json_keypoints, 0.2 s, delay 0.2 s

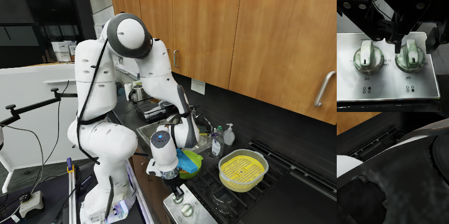R 228 -81 241, 16 2 -99, -3 100 1, 42. Camera -5 -503 912, 41 79 -46, 88 -48 -4
{"arm": {"points": [208.6, -83.5, 359.4, 229.0, -112.3, 240.6, 227.0, -50.3, 241.5]}}

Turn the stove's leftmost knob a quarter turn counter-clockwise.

{"arm": {"points": [213.0, -80.8, 351.2, 234.8, -110.5, 233.0, 231.1, -48.9, 232.9]}}
